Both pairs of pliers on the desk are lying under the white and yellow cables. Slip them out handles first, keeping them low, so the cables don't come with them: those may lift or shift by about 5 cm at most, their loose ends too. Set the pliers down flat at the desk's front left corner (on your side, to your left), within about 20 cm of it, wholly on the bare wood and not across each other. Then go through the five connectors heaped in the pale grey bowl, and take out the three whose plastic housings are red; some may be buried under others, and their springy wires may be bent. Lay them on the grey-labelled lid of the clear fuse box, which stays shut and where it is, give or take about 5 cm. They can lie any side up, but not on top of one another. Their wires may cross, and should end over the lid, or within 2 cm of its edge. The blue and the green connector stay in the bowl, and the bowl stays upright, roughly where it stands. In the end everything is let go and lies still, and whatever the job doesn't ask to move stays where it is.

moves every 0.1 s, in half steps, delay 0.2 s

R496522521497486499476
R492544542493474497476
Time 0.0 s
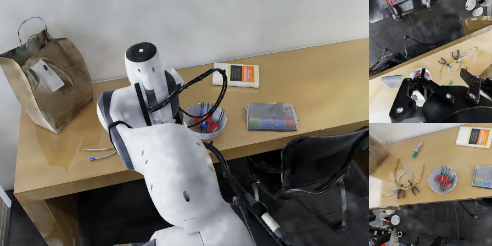C547 R479699432505597525402500521090e506625301

R487578575488454495480
R482606604484440496491
R478622624478430494500
R476628640478424494500
R473630646477422493500
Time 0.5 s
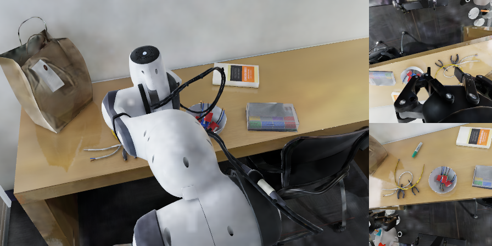C547 R477712442502598520400503495067e505621316

R473630651477422493500
R472626649477422493500
R474622648480424493500
R477604630484434496500
R482586611488446495500
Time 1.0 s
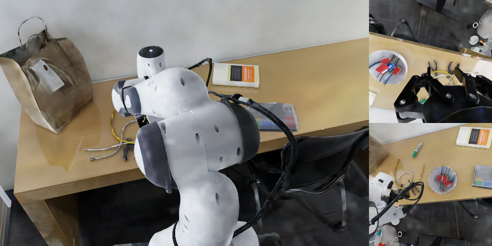C547 R473736463499600505414502449067e503620353

R490550578492464495500
R496520549495478496500
R502496527498488497500
R505486513498494497500
R507484508498496497500
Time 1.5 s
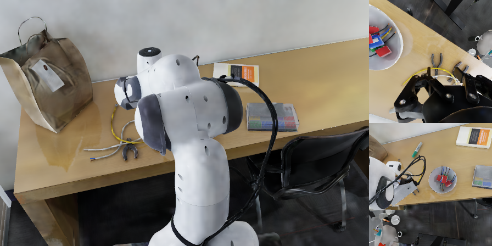C547 R470749476499600500427500431067e501627374

R508486505498496497500
R507490503
R505496501
hold
hold
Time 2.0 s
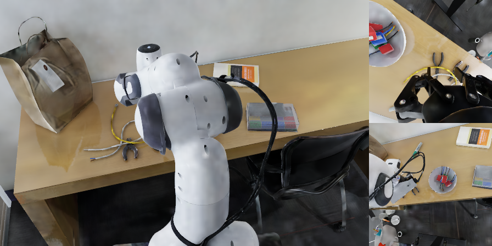C547 R470747477500600500429500430067e501627375

hold
hold
hold
hold
hold
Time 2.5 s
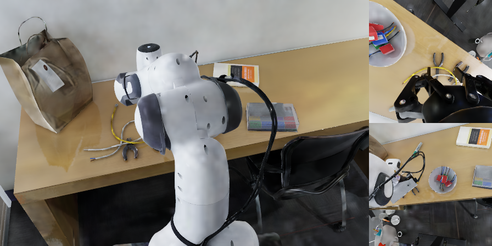C547 R471747477501600500429500430067e500628376

R498532501
R497562499
R496600500
R494626506
R494622506
R494606506
R495584508505504501500
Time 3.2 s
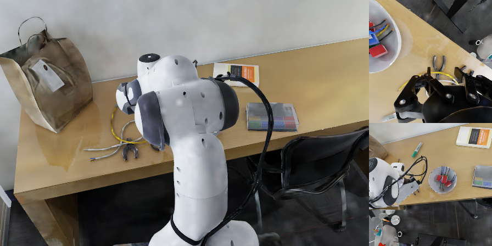C547 R471762476501600498430499429067e499632381

R495568508505504501500
R495542508505506501500
R495524508505506501500
R493508509505506501500
R494500510507506500500
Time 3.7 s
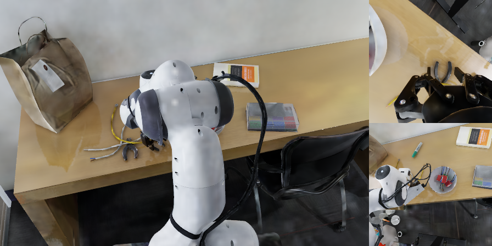C547 R471775476501600497430498428067e498637388

R494500510507506500500
R495500508505506501500
R498500504
hold
hold
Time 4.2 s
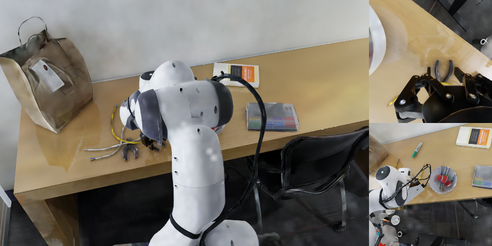C547 R470774477501600499429500429067e498637388

R501502497
R501502497
hold
hold
hold
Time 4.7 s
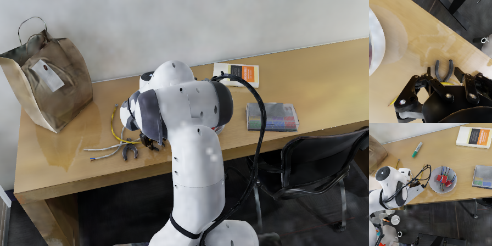C547 R470775477500600500428500430067e498637388

hold
R500500500500500500460
R500498500500500500460
R500498500500500500460
R500498500500500500460
R500498500500500500460
R500498500500500500460
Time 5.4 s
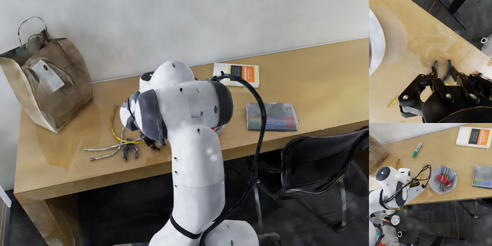C547 R470775477500600500428500430046e498637388

R520498479500500500460
R539498460
R558498440
R569498424
R574492417
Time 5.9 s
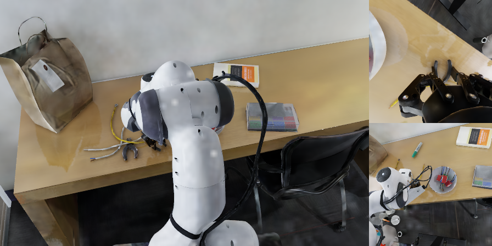C547 R473775475500600500427500431046e500636386

R573488412
R552466416
R531444423
R467430441
R412426454501494502490
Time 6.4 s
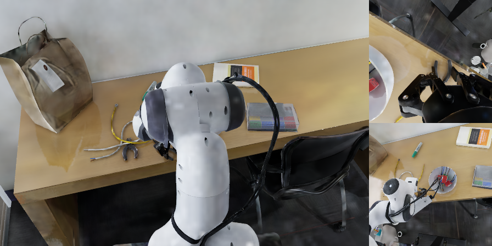C547 R485774462501600499427500432046e502630379

R362442459499504503490
R333460457498516501490
R319476458497522502490
R317486462496526500490
R318488471496528500490
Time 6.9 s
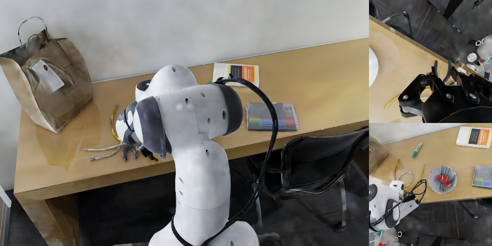C547 R462766455500600502425502434046e498626371

R317494478495528499490
R316498484495528499490
R315502486495526499490
R313504487493526497490
R312506488495528496490
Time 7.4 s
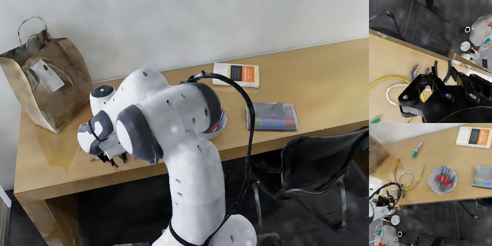C547 R428764448499600502415500448046e488629373

R309506488495528496490
R307506489495528496490
R307506489495528496490
R308506491495528496490
R321510492495526496490
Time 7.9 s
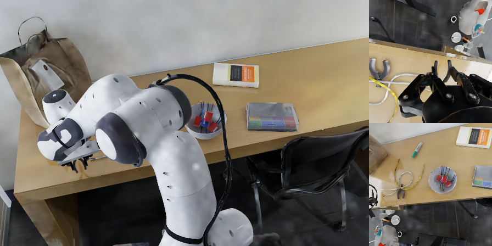C547 R393763443499600501407499464046e474638378

R334514494497522495490
R351522500497516495490
R362530503499510494490
R386536505499504494490
R404540506499502494490
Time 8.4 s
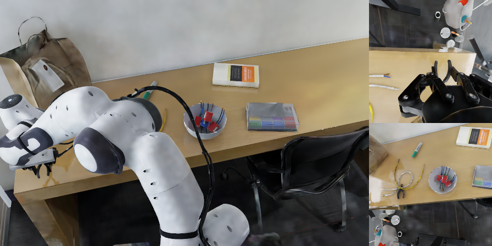C547 R363765439498600500403498476046e460651381

R435546508
R459550510
R480538510
R491522508
R494506506
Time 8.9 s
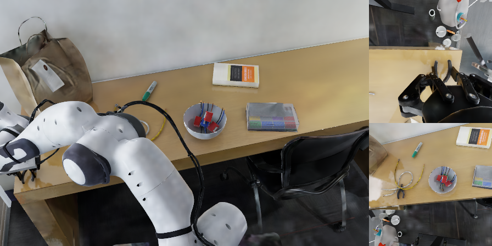C547 R352772438498600500403498476046e451663383

R495496503
R496494500
R496498498
R496502498
R499504498
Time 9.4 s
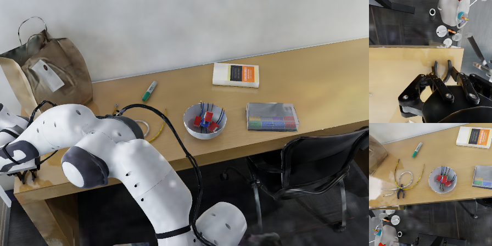C547 R351773439500600500403500476046e450666383

R500504500
hold
hold
hold
hold
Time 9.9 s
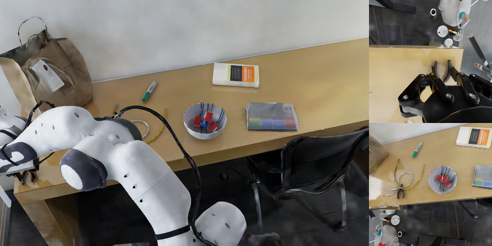C547 R350774439501600500403501476046e449668383

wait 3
R501498497498500501535
R501498497498500501535
R501498497498500501535
R502500496498500501526
R502500496498500501516
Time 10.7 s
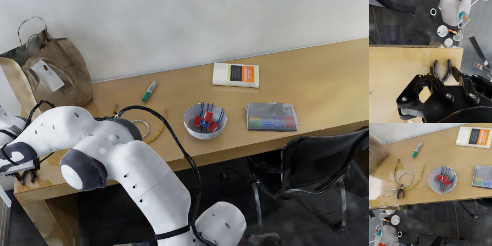C547 R350774440501600500403501476065e448668383

R502500496498500501506
R502500496
R503500498
R503500498
R503500498
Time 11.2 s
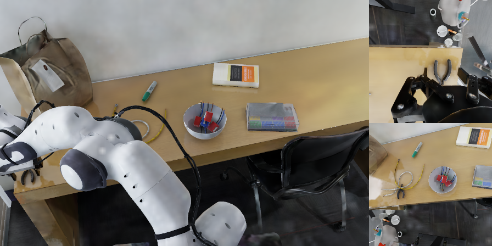C547 R350774440501600500403501477081e449667383

R502500496
R502500496
hold
R502464499
R500430500
R539416512
R579416520499500498500
R632444534499502498500
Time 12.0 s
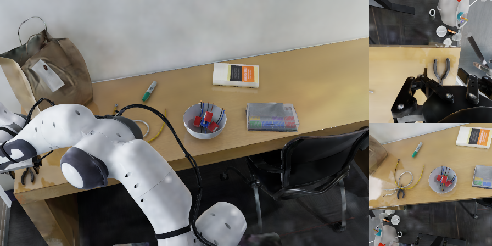C547 R350767440499600500403499477081e452663383

R665470539
R682490541499502498500
R684500540500502500500
R679500535501502502500
R675498536504502502500
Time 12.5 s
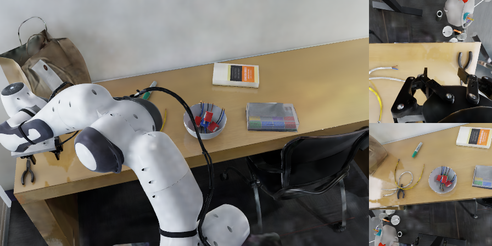C547 R378760449502600498402501480081e465648383

R673494537
R671492541504502502500
R670492543
R668492547505502504500
R661492548505502504500
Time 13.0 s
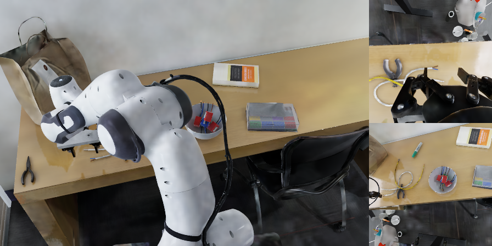C547 R412761457502600497402502482081e480637381

R655492550505502504500
R626492544505502501500
R600490539507500503500
R551492528507500503500
R518492519505498504500
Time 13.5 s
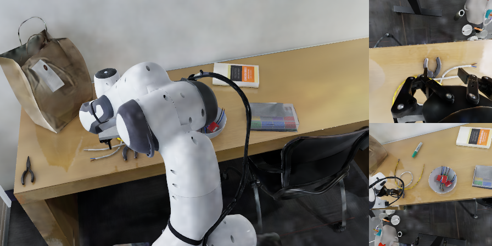C547 R442761464502600497401501485081e490632379

R498492515504498502500
R489494516505496501500
R490494518505496501500
R490494518505496501500
R490494515
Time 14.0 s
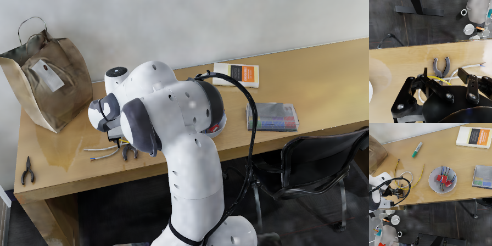C547 R445761465501600497401501485081e492631378

R494496513
R497498511
R499498510
R500500507
R500502504
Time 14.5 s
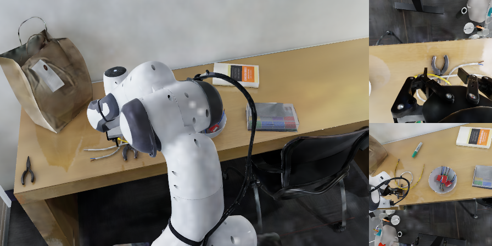C547 R444760466500600500401500484081e492631378

hold
hold
hold
hold
hold
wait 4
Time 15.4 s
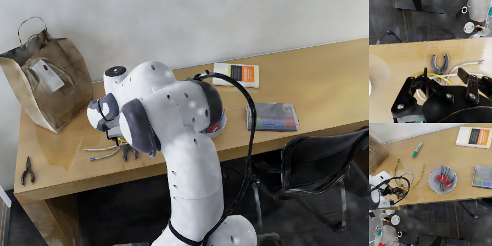C547 R444760467501600500401500484081e492631378

hold
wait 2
R500524496
R498548492
R496564493500498500500
R497572495
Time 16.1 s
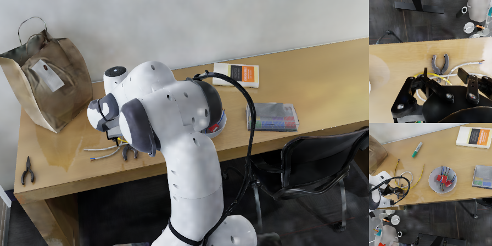C547 R444762466501600499401500484081e491632379

R498570497
R502564499
R502542499
R503522501
R501506502
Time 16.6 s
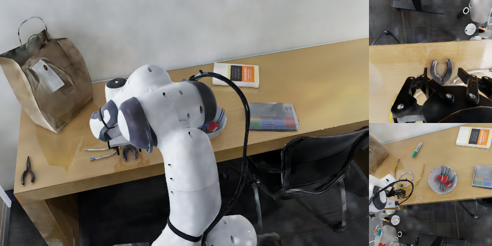C547 R443774465501600498402500483081e489636384

hold
R501496502
hold
R503498498
R502498496
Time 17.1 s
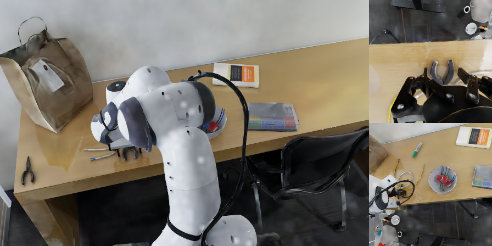C547 R443775466500600499402500482081e489637386

R503498493
R503498493
R503498493
R502496496
R502496499
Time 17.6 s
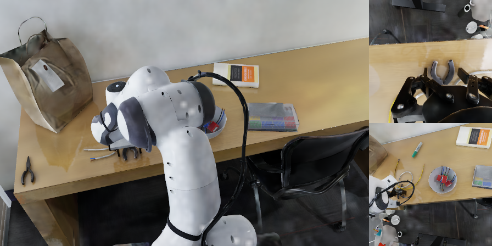C547 R443776466500600499401500483081e489637385

hold
hold
hold
hold
hold
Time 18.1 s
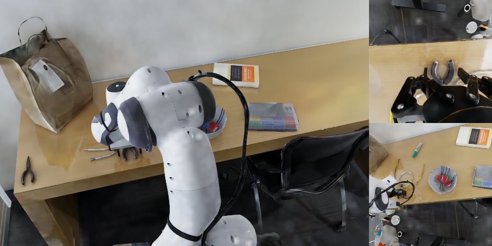C547 R443775466500600500401500483081e489636385

R500500500500500500460
R500500500500500500460
R500500500500500500460
R500500500500500500460
R500500500500500500460
R500500500500500500460
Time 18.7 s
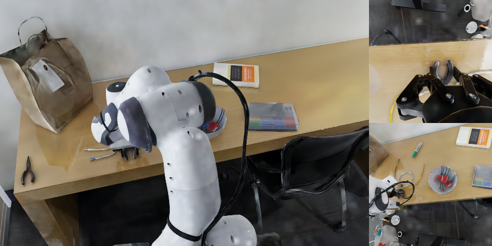C547 R443775466500600500401500483055e489636385

R504500472500500500460
R510500446500500500460
R513498420
R517494404
R511474401
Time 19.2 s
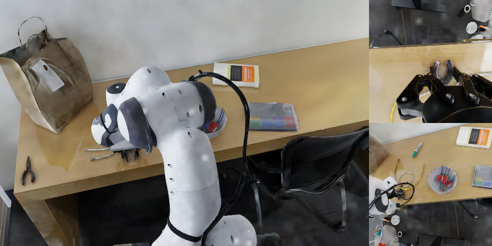C547 R444775462501600500401500483055e489634382

R503454403
R458440429
R417430454
R374442472499494503490
R347460481497488502490
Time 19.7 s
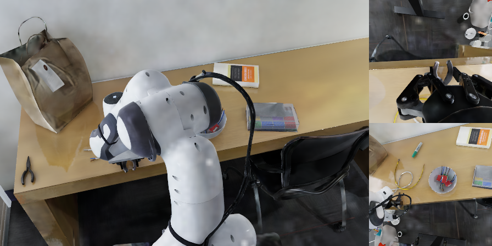C547 R442769448501600501401501483055e490629373

R327478491496484500490
R316494500495480499490
R309508507495478499490
R303516510492478498490
R314522512492480498490
